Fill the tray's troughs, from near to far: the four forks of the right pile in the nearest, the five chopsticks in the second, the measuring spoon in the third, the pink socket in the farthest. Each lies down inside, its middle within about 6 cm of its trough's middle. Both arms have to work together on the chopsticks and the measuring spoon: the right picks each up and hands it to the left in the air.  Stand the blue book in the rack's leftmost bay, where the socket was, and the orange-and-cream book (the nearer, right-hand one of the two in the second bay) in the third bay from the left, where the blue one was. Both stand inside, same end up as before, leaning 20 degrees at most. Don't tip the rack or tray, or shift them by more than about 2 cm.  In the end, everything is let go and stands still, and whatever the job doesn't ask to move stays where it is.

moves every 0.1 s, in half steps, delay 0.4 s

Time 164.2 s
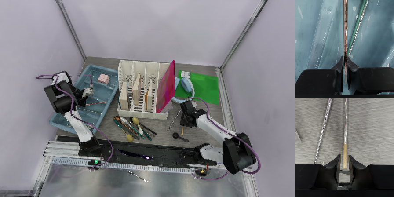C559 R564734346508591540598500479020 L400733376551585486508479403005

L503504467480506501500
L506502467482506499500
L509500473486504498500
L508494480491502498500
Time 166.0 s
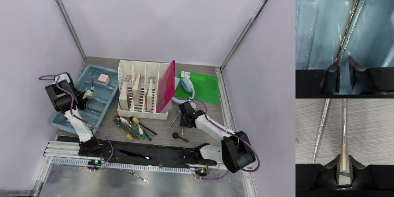C559 R565737344510591540598499479020 L398735373547585477504472404017

R499518501 L499498504
R499516501 L499498504
R499514501 L499498504
R499514501 L500498506
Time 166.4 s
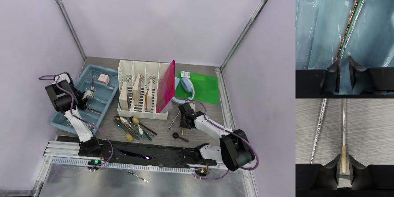C559 R564739345510591540598499479020 L398735372547585477504472404017

R500510500 L500498506
R500510500 L500498503
R501510499
R501510499
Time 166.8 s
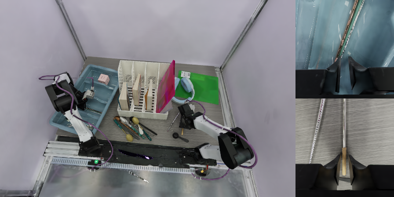C559 R564741345510591540598499479020 L398735373547585477504472404017

R503510497
R501510496
R501510496
R501510496
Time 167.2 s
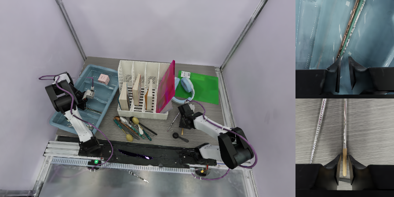C559 R564741345509591541598499479019 L398735373547586478505473404017

R501510496
R501510496
R501510496
R501510496
R501510496
R501510496499502499480
R501510496499502499480
R501510496497500500487
R498510493497500503495
R498510493497500503495
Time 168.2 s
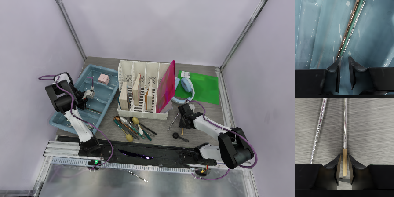C559 R564741345510591541598499479012 L398735373547586478505473404017

R498510493497500503495
R500488497 L500468500504496501500
R500468500 L500438503510492501500
R497432497497496503495 L503396503521482503500
R491396495499490504495 L507368501528476502500
R479382467505476510495 L528358502534478502500
R472390430505462510495 L550364500534484499500
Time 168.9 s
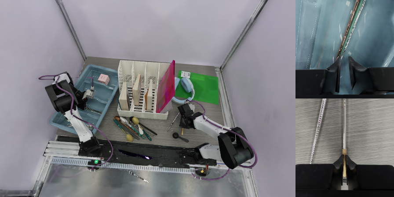C559 R565741345511591541598498479005 L398733373546586480505475403017

R472424401499456507495 L572398499527496495500
R473444396495454506495 L586432498521506492500
R478456406493460505495 L595458498514514491500
R474458416493462505495 L593470491512516490505
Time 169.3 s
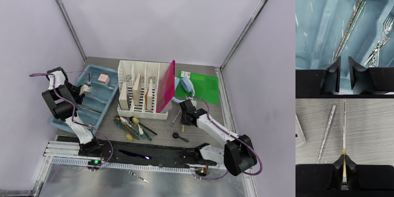C559 R562726345505588547599503484005 L400712375543590502513496401017

R467454423497462506495 L587468488517518491505
R465452432498464509495 L584468483519518491500
R461452439498468509495 L581468480522520491500
R457450446496470510495 L581470480522522491500
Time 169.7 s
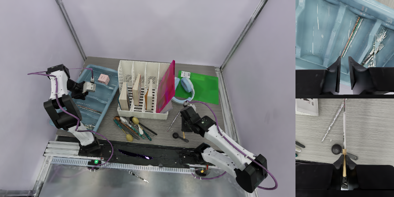C559 R557719331492588547600506506005 L413701374545589509505508400018

R454452452496470510495 L578474480521522489500
R446452464496472510495 L578476480521524489505
R437454471496470510495 L580478479522524488505
R433456476493470510495 L576480480522524488500
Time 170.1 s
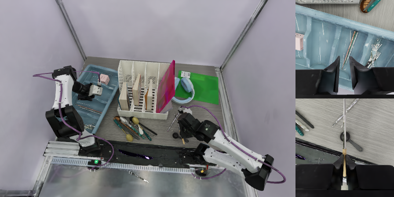C559 R551713322479587544596509527005 L426695368549587512494517402021

R420458486492470512495 L576482477522524488500
R409454498492468514495 L573482477522524488500
R400452505494464516495 L574484476522524488500
R392450514492462517495 L573484475521522486505
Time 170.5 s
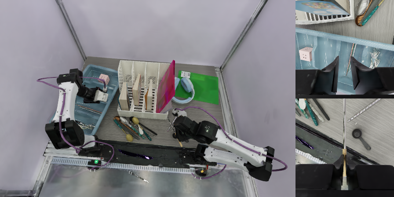C559 R542708317471587539590511542005 L438691361553583514482527405026

R393454518492462517495 L573484475519522485505
R392452523494462519495 L571486473518520484500
R419460517495470517495 L553490489512512487500
R422460520495472517495 L546492485511512485500
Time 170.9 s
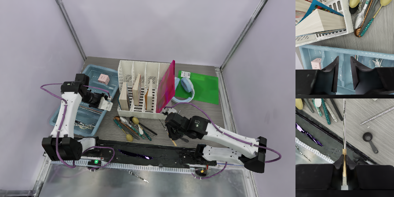C559 R531706317467590529585515551005 L449689354559580515469539413027

R419458523494470516495 L545494481511514485500
R405454529492468517495 L550498470512518484500
R424462523495474514495 L543496477511516485500
R427464520495472514495 L539492482509514484500
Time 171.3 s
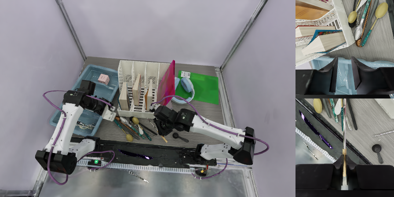C559 R518703320461590521577519561005 L458687347564575514461548421030

R433462517495472514495 L535494486506512484500
R426456521492472514495 L536498484506514484500
R436466519492474512495 L535498483505514486500
R452470510492478509495 L527492498505508488500
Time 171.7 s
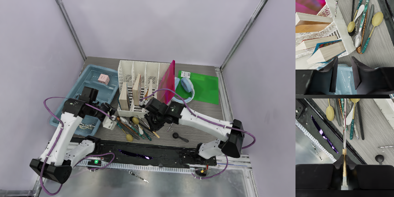C559 R507701324457589513570524568005 L463687339569571512457555429030

R465472506493480507495 L520492511502502491500
R472470501493482507495 L515494519500498494500
R476472502495484509495 L514496521
R482474502493486507495 L514496521
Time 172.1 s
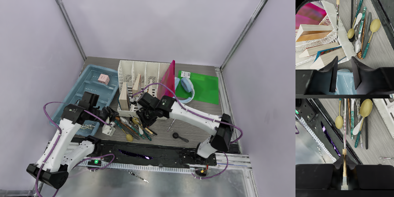C559 R496698328453588506562528573005 L466687334573567509454559434030

R485476502495486506495 L514496521
R483474503495488506495 L512496519
R482476502496488507495 L508496512
R487476502496490507495 L505496507
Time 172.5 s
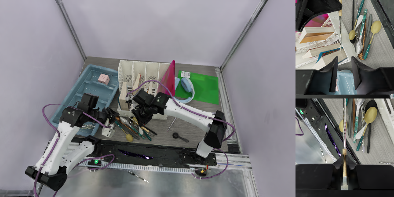C559 R492697329452588502558530576005 L466687334574566510455561435030

R493478499496490507495 L503496500
R496478499496492507495
R497478497496492507495
R499478499496494507495
